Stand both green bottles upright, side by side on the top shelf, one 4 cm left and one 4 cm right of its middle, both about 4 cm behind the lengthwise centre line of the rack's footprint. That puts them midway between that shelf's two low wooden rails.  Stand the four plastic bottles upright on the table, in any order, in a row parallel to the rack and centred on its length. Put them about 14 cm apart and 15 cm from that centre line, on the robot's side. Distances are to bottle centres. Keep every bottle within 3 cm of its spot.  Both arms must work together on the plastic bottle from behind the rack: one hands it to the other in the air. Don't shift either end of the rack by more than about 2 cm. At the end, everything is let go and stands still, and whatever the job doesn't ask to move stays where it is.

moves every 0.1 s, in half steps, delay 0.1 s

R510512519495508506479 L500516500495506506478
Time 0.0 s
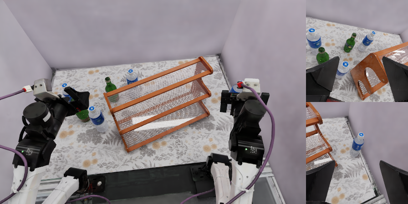C557 R583649353529521594594478476091 L425642353506516599592462501092

R519524536493516509479 L498534500491512511478
R530536559488528515483 L498554500484520519484
R539544572488538519500 L496570500479526526500
R538534560494538516500 L504558496484526525500
R543532556498544518500 L508562497483532527500
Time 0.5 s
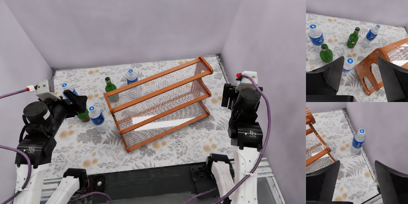C557 R585656362535532588594481470071 L423649353509523597595468499071

R541528554502548516500 L508566497483536527500
R534516543505542515500 L502554496488530523500
R533520549507544515500 L502558496486534525500
R537520554506548517500 L505560494487540527500
R532504543513542511500 L505548494490534523500
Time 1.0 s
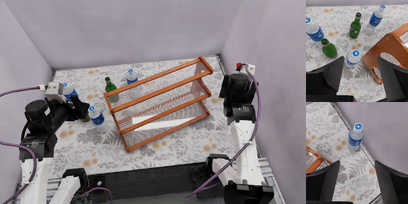C557 R590667373549545575587485453071 L423659353520534592597479487071

R531502549515544512500 L503558494490536523500
R529504549515544512500 L505556492492538523500
R530500545515542512500 L501550492494534522500
R528506543513540509500 L501544492494532520500
R523504532513536507500 L505536492496530516500
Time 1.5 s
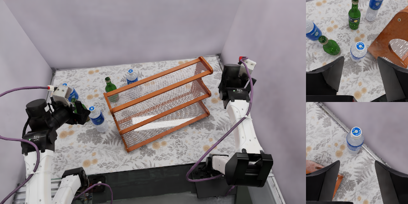C557 R594674383560550562575490435071 L421669353530544585595490472071

R523496528514532505500 L505530492497526514500
R520494524514528503500 L503528492497522512500
R517490516512524501500 L505522492497518508500
R517490512510522501500 L503520494497516506500
R515488512510520501500 L503518494497514506500
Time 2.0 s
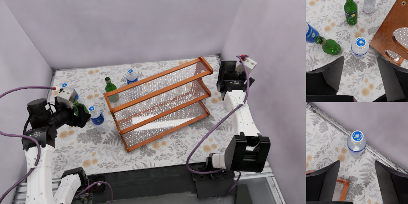C557 R596678388565552555566495425071 L421674352536548580592496461071

R515490512508518501500 L503518494497514506500
R515496508506518499500 L503518492498514504500
R516496506504518498500 L503518492498514504500
R514494501504516498500 L503514492498512502500
R514488499504512496500 L505510492500510502500
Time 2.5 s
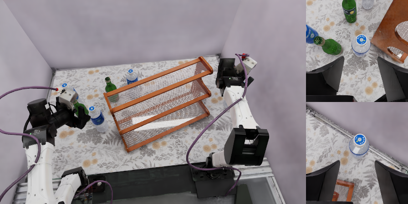C557 R597679391567553552562498421071 L420677352538551577590499457071

R513486493504510496500 L507506493500508500500
R511484493502508496500 L507506493
R511484493503508494500 L505506494
R511484493503508494500 L505504494
R509486493502508496500 L504502496
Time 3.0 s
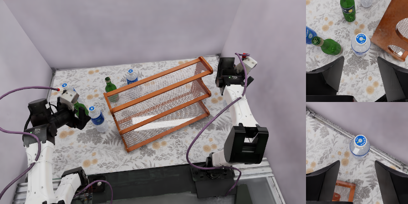C557 R598679392568553551560499420071 L420678352540552576589499454071

R507490493502506498500 L504502496
R505494494 L504502498
hold
hold
hold
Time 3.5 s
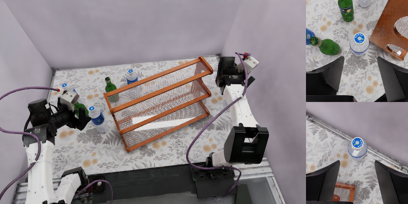C557 R599678391571551549557499418071 L421678352541552575588498453071

hold
R519514514500496500500 L512514523
R541530528500494500500 L524530547
R547534535500492500500 L525532555
R550550541496490500500 L522526566504492502500
R542558548496486502500 L511518573508486503500
R534550545496486502500 L510508567510486503500
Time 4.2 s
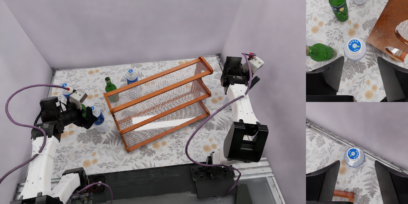C557 R605679393572550548555500417071 L426685356545555571586495449071

R528544539498486502500 L504498559512488501500
R517532532498488502500 L498490546512488501500
R510526525500488502500 L496488538512490501500
R504524518498490502500 L497488528510490501500
R503522514498490502500 L498486522510492501500
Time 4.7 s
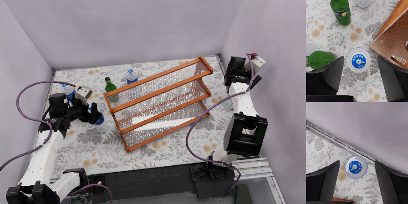C557 R611684398571550550557500418071 L428689363543555572587496451071

R501522510496492502500 L496486518508492501500
R501524510496492502500 L496488516506492501500
R501524508496492502500 L497488514506494501500
R501524506496494502500 L499488514506494501500
R500516504496494502460 L499488512506494501460
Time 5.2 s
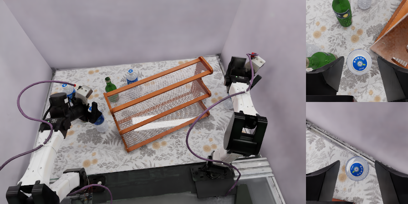C557 R611685399570550551559500419071 L428689364542554573588497452071

R500504504498496500460 L499492510504496500460
R498498502500498500460 L497494506502498500460
R500496500502500500468 L498496502502498500468
R500498500502502500471 L498498502502500500471
R500498500502502500472 L498498502502500500472
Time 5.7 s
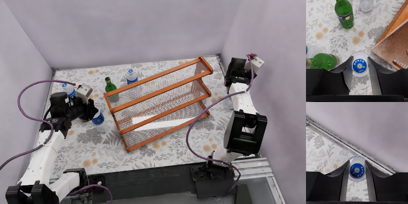C557 R611687400568552552561499421029 L428688366540553575589498454029

R500498500502502500472 L498498502502500500473
R500498500502502500472 L498498502502500500473
R498476496 L498476498
R497456494 L498456496
R494432483 L498432484
R490408475 L497408474
R492410481506502499490 L498410482508502501490
R495412491515502495490 L498414496516502502490
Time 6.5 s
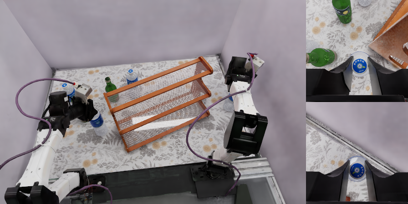C557 R610687397567557548562494421029 L428687362540558571589494455029

R498418500521502494490 L502428504520504502490
R497420506523502494490 L502436504520504502490
R499418508525502494490 L501434508522504500490
R499418510525502494490 L501430510524504500490
R501422510525502494490 L501432512524504500490
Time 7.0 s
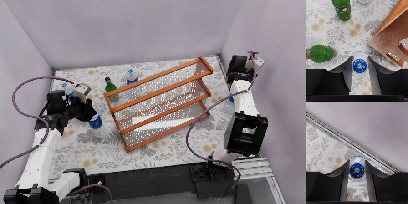C557 R610685395567558547562493422029 L427685361539560570589493456029

R501438510521502494490 L503444510520504500490
R503470508511502495490 L505468509512506499490
R503498506 L505492507506504499490
R503512506 L504504504
R505512507 L501504506
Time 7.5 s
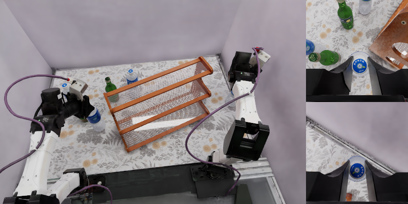C557 R610674396568551553561500421029 L427676362540553575589498454029

R505512507 L501506506
R506512505 L500506504
R504512504 L500508502
R502510502 L500512500
R500506500 L500512500
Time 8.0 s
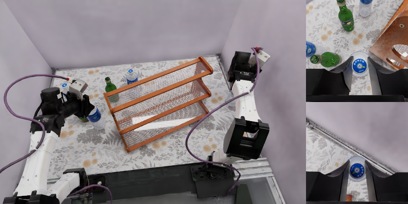C557 R610675397569551552561499420029 L427675362540551576589499454029

L500512498
L500512498
L500510498
R498502498 L500506500
R498502498
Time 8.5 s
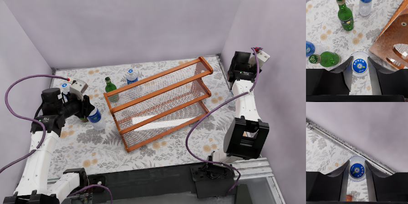C557 R610675397569551552561499420029 L427676362540552575589498454029

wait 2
R500502498
hold
R489502485500494502490 L514496475500504500490
R480500474500488502490 L531492451500508500490
R471500465500482502490 L543490428498514500490
R464490460502476502490 L553488407498516500490
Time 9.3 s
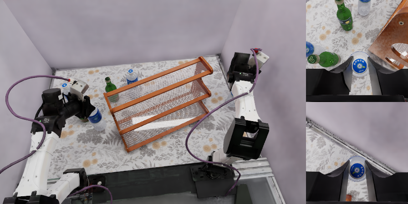C557 R610677395568552551561498421029 L429676361542551575588499452029

R461480464504474500490 L552494401494514499490
R457480466504470500490 L550502400490514501490
R455488465502468502490 L546510402488514501490
R453496465500466502490 L539512405486514503490
R462496478500472502490 L521514434488506503490
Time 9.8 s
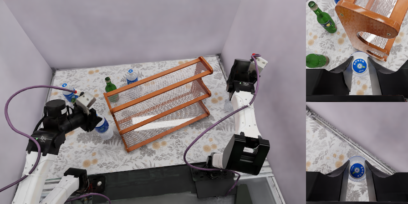C557 R605675388563551559569498428029 L441671344553549569579500439029

R460498476500472502490 L522512436490508503490
R456500474500470504490 L526508436492510503490
R453506467498466504490 L533502429494514503490
R448502461500464504490 L548498424494520501490
R444502458500460502490 L549498432494520501490
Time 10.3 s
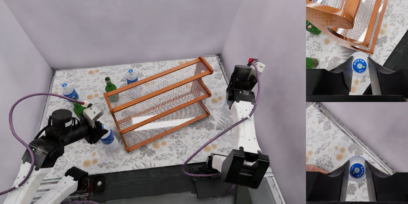C557 R600675383557551565576499435029 L449671332562551560570500429029

R449504465498464502490 L537496453494512503490
R449510467496464504490 L543492472498508502490
R449512471496464504490 L552488485500506500490
R447516471496464504490 L563486494502508500490
R447516469496462504490 L580480504504506496490
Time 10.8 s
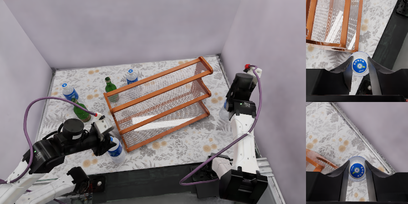C557 R594674375546550574585499448029 L461673319572555543552498415029

R447512469498462504490 L589472519507502493490
R447512471498462504490 L594464525509500489490
R456514480498468504490 L568458529511496487490
R455516486496468504490 L570456529512494485490
R455518490496468504490 L572452527512494483490
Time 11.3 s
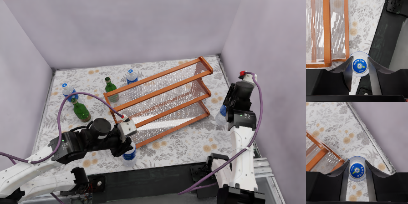C557 R587674368535550579592499460029 L477678318573560533543497410029

R449520491498466504490 L590458527512496485490
R457518492498470504490 L574460523509494487490
R456516494500470504490 L574464529510492485490
R454516500500470504490 L573462535510492485490
R452520499500468504490 L588464541510492485490
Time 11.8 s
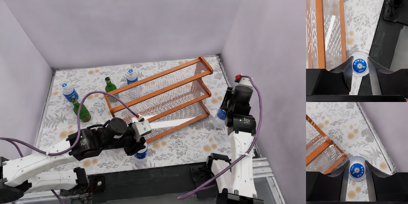C557 R583676366527551582595498470029 L490680319574560531540498408029

R456516502500472504490 L571462535510492485490
R459516504502474504490 L570466541510492485490
R459518506502474504490 L568468547510492483490
R459524508502474504490 L577472556510490485490
R465514509504478504490 L562470546510492485490
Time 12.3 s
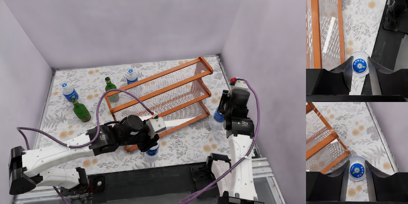C557 R579680365520553582597498478029 L502683324574559531540498408029

R469510511506480503490 L552472543510492485490
R475506514508482503490 L540468542510492485490
R477508514508482503490 L540472544510492485490
R479508514508484503490 L534472541509492487490
R479506514508484503490 L525474537509492487490
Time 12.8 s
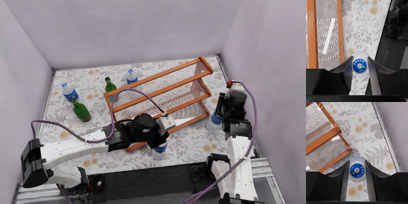C557 R577684365517554582598498481029 L510688328574559531540498408029

R479504512508484503490 L517480528509492489490
R479502512508486503490 L512486525509492491490
R479502512508486503490 L508492523507492493490
R479500512508486503490 L504494522507492495490
R481502512508486505490 L500500520506494497490
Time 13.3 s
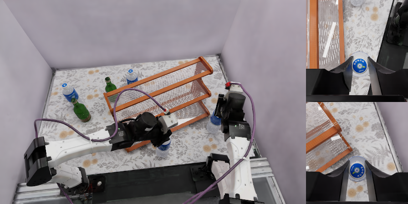C557 R577686365516554583598498483029 L514688331577555533540498409029

R481502512508486505490 L498506518506492497490
R481504512508486505490 L496510518504492496490
R481502512508486503490 L494512518504492498490
R481502510506486503490 L490512515502492500490
R481502510504486504490 L488512515502492502490
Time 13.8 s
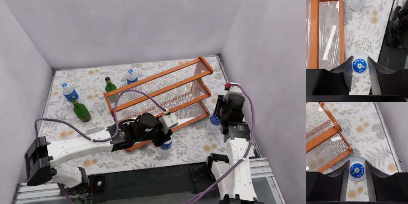C557 R577687365516553583599498483029 L515688331578552534540498409029

R481502508504488504490 L488512515502492504490
R481502510504488504490 L487512513502492504490
R481502510504486504490 L487512513502492504490
R483502508504488504490 L487512513502494504490
R485502505502490504490 L489512511500494504490
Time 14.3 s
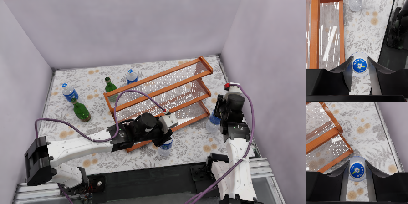C557 R576687366515552584599498484029 L515688331579551534540498409029

R488502503500494504490 L487512509499494506490
R494502499 L487512505499496506490
L490512503499496506490
L490512503499496506490
L490512503499496506490
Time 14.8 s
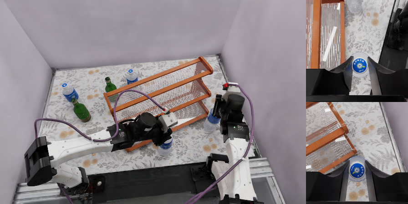C557 R574687367509551586599500489029 L515688332579551535541498409029

R502502498 L490512503499498506490
R502502498 L490512501499498506490
R502502498 L490512501499498506490
R502502498 L490512501499498506490
L492512499499498506490
L492510499499500506490
L492510499
L492510499
L492510499
L494510499
L494510499
L494510499
R502500498500500500532 L494510499499500506533
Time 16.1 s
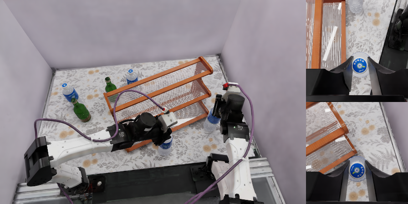C557 R574687367509551586599500489029 L515688333578551536543498410029

R502500498500500500532 L494508499499500506533
R500500498500500500530 L494508499500500504530
R500506496 L505502490
R498488484 L492478479496506500500
R497470474 L475454471496504498500
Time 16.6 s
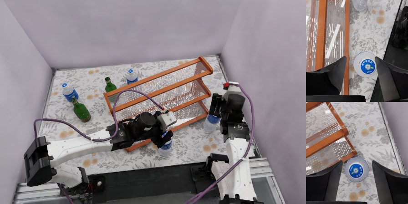C557 R574686367509550586599500489060 L513689335576552539545501411061

R492436461496498500500 L439432462496500498500
R487416450 L414410457498494496500
R478424456492492499500 L409410463499488490500
R471444463488488501500 L414424474501484486500
R467466471484486500500 L422448480499480486500
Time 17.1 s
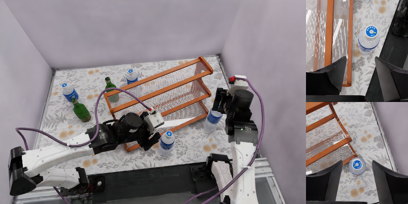C557 R573666363509543590600500490060 L498679329572555541548503412061

R474494477480490500500 L449476487495484489500
R471502485480486500500 L449484491493482489510
R469506489482486500500 L446482497493480487510
R465496493484484500500 L434480498495474485508
R468498495488486501500 L452472495498480482500
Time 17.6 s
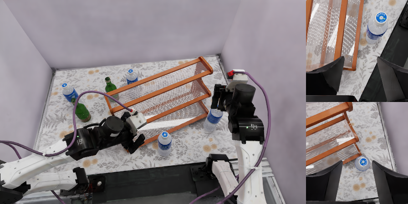C557 R567659361501546589600500499060 L482677327566557550557505418070

R475502494488488499500 L454472502498478482500
R478508494488490499500 L449480509498474482500
R476504494488488499500 L436486516496470483500
R480506496490490499500 L455484512498476484500
R488512495490494499500 L456478518498476482500
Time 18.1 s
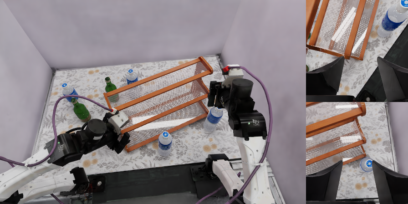C557 R562655362494547588600500507060 L468677328558556559568505427070

R495520491490496499500 L457482524500474484500
R497520490490498499500 L447484533500470484500
R497518492492498499500 L444484539500468484500
R497518492492498499500 L446482543500468484500
R497514494494498499500 L456480542502474482500
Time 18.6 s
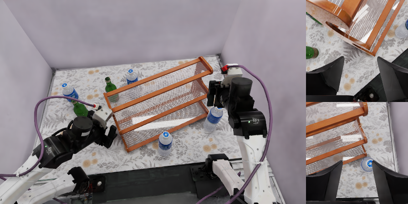C557 R561655362493548587600500508060 L450677334542556572585505447070

R498512496 L461480546504478484500
R498510498 L463480551506480484500
R498508498 L467480555505482486500
R498506500 L468480561507482487500
R500506500 L471478570509482487500
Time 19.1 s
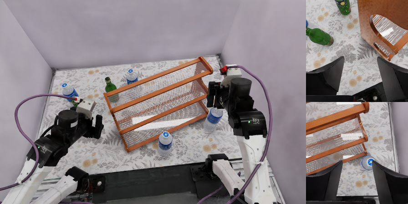C557 R561656361492550586600500509060 L434677341522556580596504471070

R500506500 L468474577513482485500
R500506500 L468466585517482486500
L465462589519482486500
L465460593521484488500
L482454579523492488500
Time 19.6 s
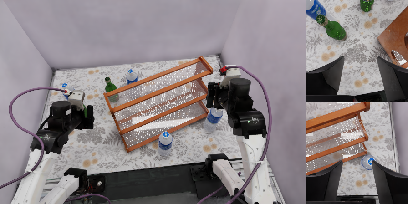C557 R561657361492551586600500509060 L421681350504561579600504492070

L480446582527494489500
L474440586529492489500
L458436596531488491500
L473432588531492491500
L473432592533494493500
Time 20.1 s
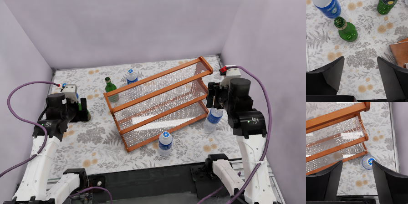C557 R561657361492551586600500509060 L410685359493564576600503506070

L469430593535494493500
L452430602533490495500
L465432591533494495500
L471432590533496495500
L476432584534498497500
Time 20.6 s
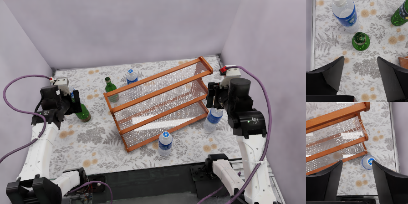C557 R561657361492551586600500509060 L400685367485564575599503517070

L472430586532496497500
L474434582532496497500
L483434575532500497500
L487434569532500497500
L492434565532502497500
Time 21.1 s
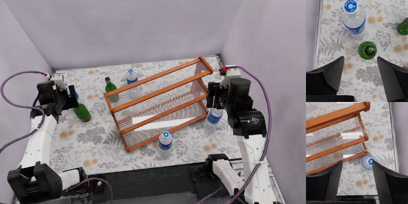C557 R561657361492551586600500509060 L394685373480563575597503523070

L492432565530502499500
L492434564530502499500
L490434563530500499500
L488436563530500499500
L490438561530500499500
